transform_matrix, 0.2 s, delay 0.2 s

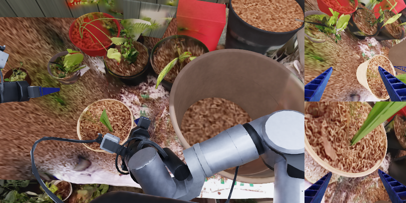R 342 88 128, 52 43 -74, 86 -25 45, 103. L 423 357 241, 59 -45 -67, -14 -87 47, 103. Camera 143 -15 812, 44 6 -90, 13 -99 0
right matrix: -0.007 0.855 0.518 0.342 0.868 -0.252 0.428 0.088 0.497 0.452 -0.741 0.128; gripper: 0.103
left matrix: 0.794 -0.137 0.592 0.423 0.185 -0.873 -0.450 0.357 0.579 0.467 -0.668 0.241; gripper: 0.103

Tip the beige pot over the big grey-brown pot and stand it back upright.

right matrix: -0.006 0.860 0.510 0.350 0.869 -0.248 0.429 0.102 0.495 0.446 -0.746 0.110
left matrix: 0.850 0.044 0.524 0.417 0.338 -0.810 -0.480 0.374 0.403 0.585 -0.703 0.219
